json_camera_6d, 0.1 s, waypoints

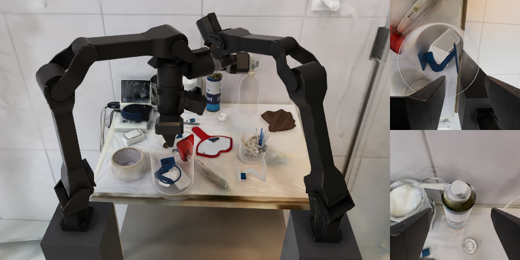R 67 -192 1211, -1 10 99, 100 1 1, 61. L -59 20 936, -1 88 48, 2 48 -88, 41. Camera 741, 0 -81 -59
{"right": {"position": [0.067, -0.192, 1.211], "rotation": [0.011, -0.995, 0.103, 1.000, 0.012, 0.008], "gripper": 0.061}, "left": {"position": [-0.059, 0.020, 0.936], "rotation": [1.000, 0.000, 0.026, 0.023, 0.478, -0.878], "gripper": 0.041}}

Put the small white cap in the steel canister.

{"right": {"position": [0.067, -0.198, 1.191], "rotation": [0.011, -0.994, 0.108, 1.000, 0.011, 0.006], "gripper": 0.061}, "left": {"position": [-0.059, 0.020, 0.936], "rotation": [1.000, 0.004, 0.029, 0.023, 0.478, -0.878], "gripper": 0.040}}
